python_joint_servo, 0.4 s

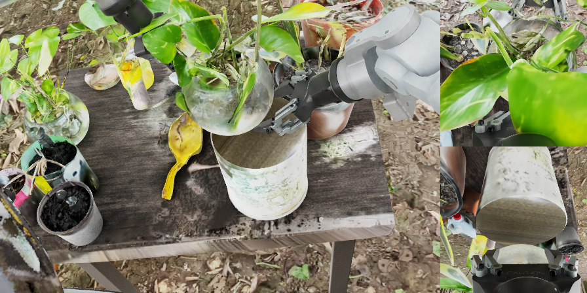R joints -121 -27 83 102 -106 16 40, 498 -114 261, 21 73 -64, -96 28 0, 77. L joints 113 69 -79 -72 -69 19 66, 549 25 309, -4 -39 -92, -99 13 -2, 0. Camera -4 -198 867, 57 20 -80, 11 -98 -17
right.servo_j([-2.109, -0.474, 1.444, 1.772, -1.858, 0.280, 0.698])
right.gripper.move(0.077)
left.servo_j([1.972, 1.197, -1.373, -1.259, -1.207, 0.335, 1.148])
left.gripper.move(0.000)

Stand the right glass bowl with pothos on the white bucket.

right.servo_j([-2.102, -0.423, 1.434, 1.752, -1.906, 0.208, 0.772])
right.gripper.move(0.075)
left.servo_j([1.993, 1.229, -1.418, -1.324, -1.266, 0.380, 1.073])
